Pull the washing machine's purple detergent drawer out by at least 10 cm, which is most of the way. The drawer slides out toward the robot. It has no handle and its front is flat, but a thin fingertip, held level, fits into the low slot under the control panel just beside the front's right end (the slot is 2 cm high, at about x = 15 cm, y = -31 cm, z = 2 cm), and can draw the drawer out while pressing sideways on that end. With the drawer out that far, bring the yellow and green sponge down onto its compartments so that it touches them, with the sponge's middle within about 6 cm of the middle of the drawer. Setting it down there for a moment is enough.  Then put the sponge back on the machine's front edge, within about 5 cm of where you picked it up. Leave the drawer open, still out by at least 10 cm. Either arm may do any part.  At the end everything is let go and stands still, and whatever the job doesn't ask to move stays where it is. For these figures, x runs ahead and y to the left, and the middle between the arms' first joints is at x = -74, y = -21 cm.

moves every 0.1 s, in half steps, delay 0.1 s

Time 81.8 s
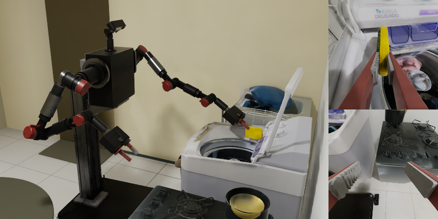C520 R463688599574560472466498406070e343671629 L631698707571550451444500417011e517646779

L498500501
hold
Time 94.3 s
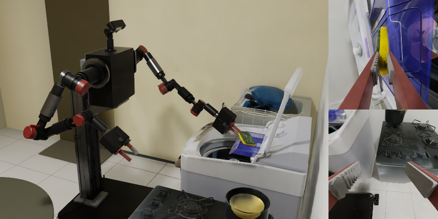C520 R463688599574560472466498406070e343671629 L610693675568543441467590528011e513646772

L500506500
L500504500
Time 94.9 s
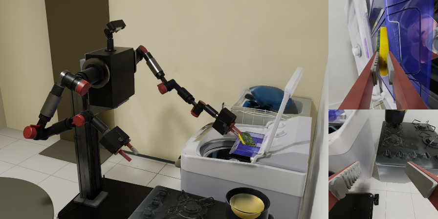C520 R463688599574560472466498406070e343671629 L610694674568543441468590528011e512646770

hold
L500498500
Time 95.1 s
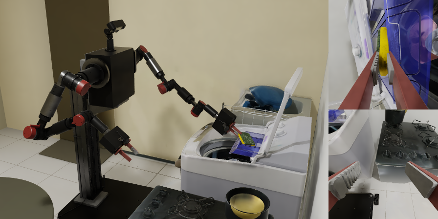C520 R463688599574560472466498406070e343671629 L609694674568543441468590527011e512646770

hold
hold
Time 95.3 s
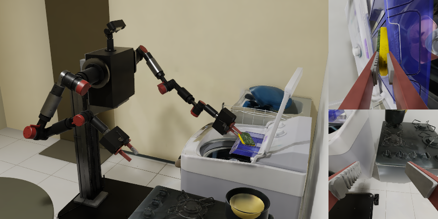C520 R463688599574560472466498406070e343671629 L609694674568543441467590527011e512646770

hold
hold
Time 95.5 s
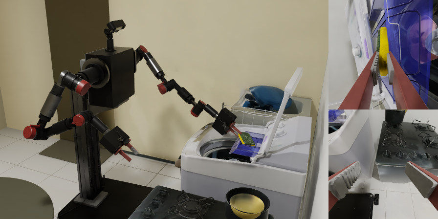C520 R463688599574560472466498406070e343671629 L609694674568543440467590527011e512646770

L494484502
L491470505
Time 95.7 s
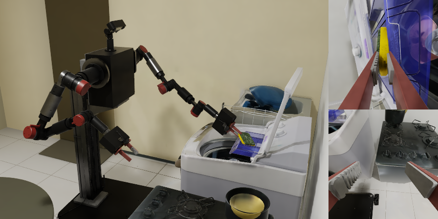C520 R463688599574560472466498406070e343671629 L609694674568543441468590528011e512647771

L480462514
L466450517497498499490
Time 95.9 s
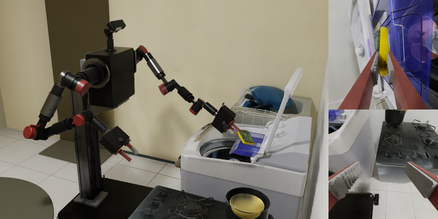C520 R463688599574560472466498406070e343671629 L608690675568543441468591528011e514648776

L445470514497498497490
L436492513496496495490
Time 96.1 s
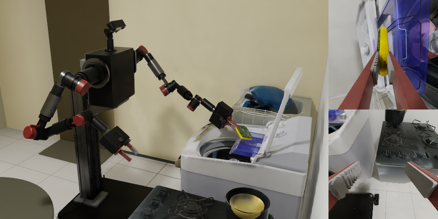C520 R463688599574560472466498406070e343671629 L603684676569541441468591526011e515652782

L415508512495496493490e439578525
L396510513495496491490e420586521
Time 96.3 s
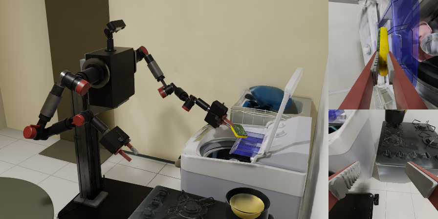C520 R463688599574560472466498406070e343671629 L596683678571538441471592524011e511659785

L388514514493494492490
L385512513493494492490
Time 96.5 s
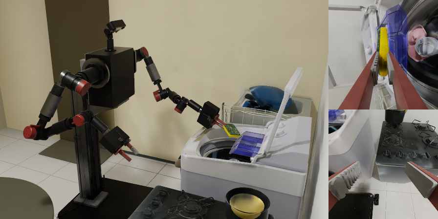C520 R463688599574560472466498406070e343671629 L585684679574534442474594522011e502668788

L383514511493494492490
L385512511493496492490e388558509
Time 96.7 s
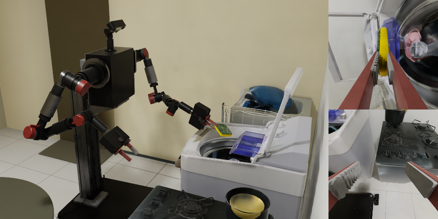C520 R463688599574560472466498406070e343671629 L573685681577530443477595518011e492674790

L389516511492498490490e386550514
L395522511490500491490
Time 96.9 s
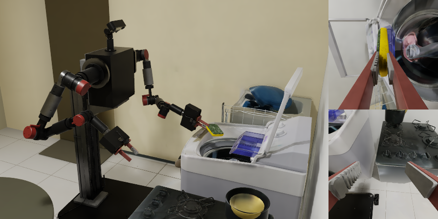C520 R463688599574560472466498406070e343671629 L561686682579525443480597515011e481680791

L402530511492506490490
L411536512491508488490e423522539
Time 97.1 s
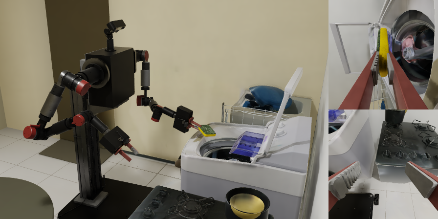C520 R463688599574560472466498406070e343671629 L550688683579520442484598511011e472684794

L423540511491510488490e436516541
L431544509492514490490
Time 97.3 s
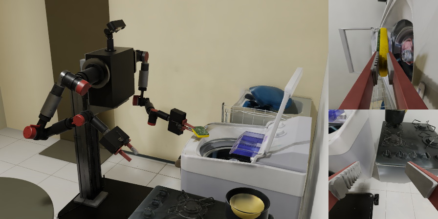C520 R463688599574560472466498406070e343671629 L541692684578514439489599508011e466686799

L447544507493514488490
L460542506493510486490
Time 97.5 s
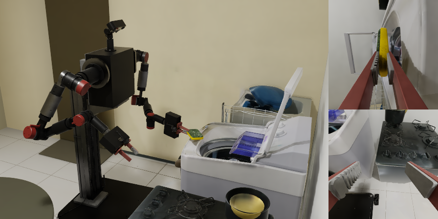C520 R463688599574560472466498406070e343671629 L533698685574508433493600504011e464687804

L479538501492506484490e510498505
L497532499491504482490e512496487
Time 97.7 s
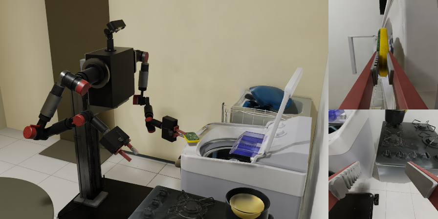C520 R463688599574560472466498406070e343671629 L531701685573503432498600502011e466687805

L501528497493502488490
L503524497497502491490
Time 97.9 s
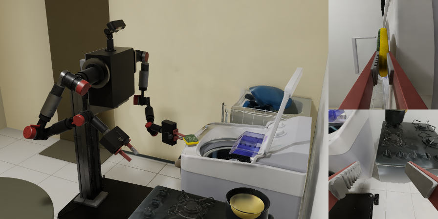C520 R463688599574560472466498406070e343671629 L531705685572497431503600499011e467686804

L501516497
L500514500e486502490
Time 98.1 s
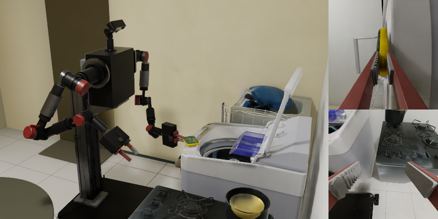C520 R463688599574560472466498406070e343671629 L531708685572494431506600497011e469686802

L500508500e481502494
hold
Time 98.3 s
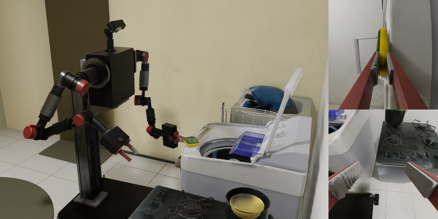C520 R463688599574560472466498406070e343671629 L531708685572492431507600497011e468686801

hold
hold
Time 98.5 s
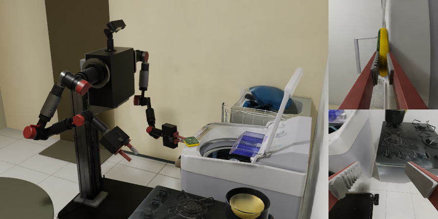C520 R463688599574560472466498406070e343671629 L531708685572493431507600497011e468686801

hold
L500500500498500501535
L500500500498500501535
L500498500500500500527
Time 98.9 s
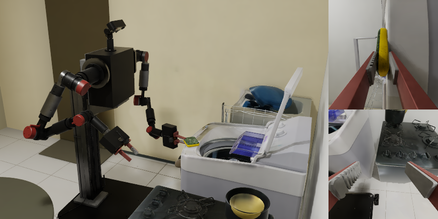C520 R463688599574560472466498406070e343671629 L531709685572493431507600497024e468686801

L500500500500500500514
hold
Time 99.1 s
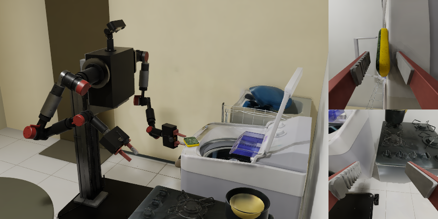C520 R463688599574560472466498406070e343671629 L531708685572493431507600496044e468686801

hold
hold
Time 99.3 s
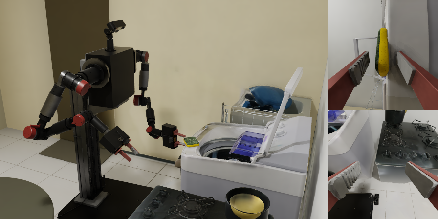C520 R463688599574560472466498406070e343671629 L531709685572493431507600497045e468686801

hold
L489500510
L477502524
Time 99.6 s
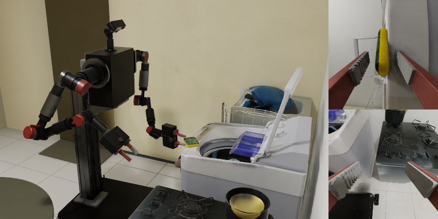C520 R463688599574560472466498406070e343671629 L531708685572493431507600496045e467686802

L461500538
L452494548
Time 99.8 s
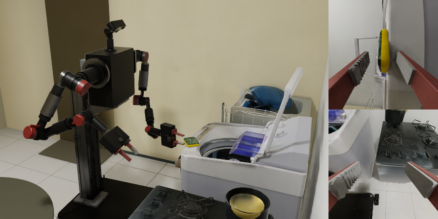C520 R463688599574560472466498406070e343671629 L528708688572492431507600496045e465687805

L445486554e436506562
L440476558e426502566
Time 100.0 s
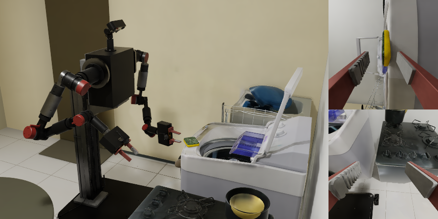C520 R463688599574560472466498406070e343671629 L522706694572492431507600496045e460687811

L451480546
L467490531
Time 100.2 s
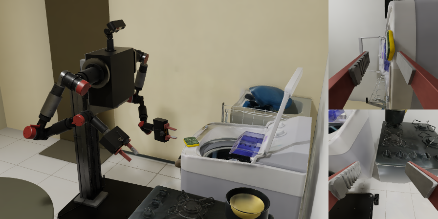C520 R463688599574560472466498406070e343671629 L515703700572493431506600496045e453687818

L483494517
L497500503
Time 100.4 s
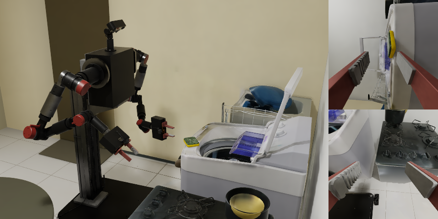C520 R463688599574560472466498406070e343671629 L514702702572492431507600496045e451687820

hold
hold
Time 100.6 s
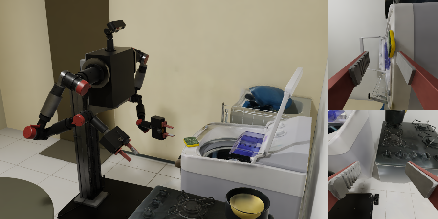C520 R463688599574560472466498406070e343671629 L513702703572492431507600496045e450687821

hold
hold
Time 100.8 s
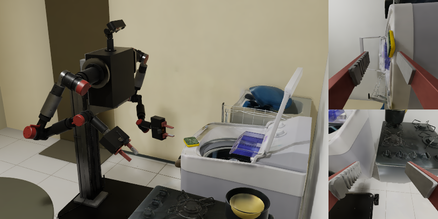C520 R463688599574560472466498406070e343671629 L513702703572492431507600496045e450687821

hold
hold
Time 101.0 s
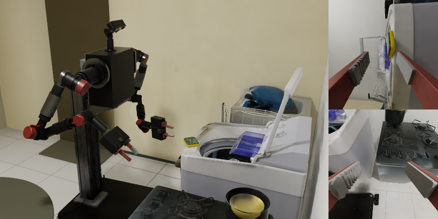C520 R463688599574560472466498406070e343671629 L513702703572492431507600496045e450687821

hold
hold
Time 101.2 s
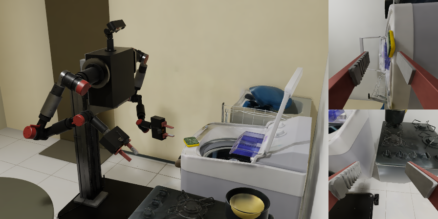C520 R463688599574560472466498406070e343671629 L513702703572492431507600496045e450687821

hold
hold
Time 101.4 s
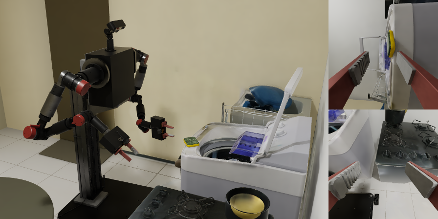C520 R463688599574560472466498406070e343671629 L513702703572492431507600496045e450687821

hold
hold
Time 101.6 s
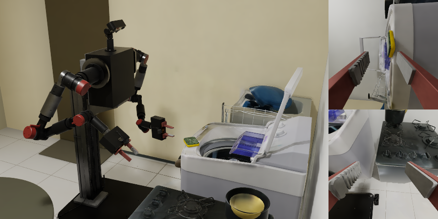C520 R463688599574560472466498406070e343671629 L513702703572492431507600496045e450687821

hold
hold
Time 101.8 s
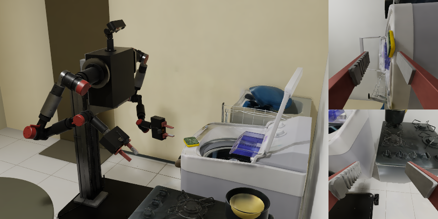C520 R463688599574560472466498406070e343671629 L513702703572492431507600496045e450687821

done
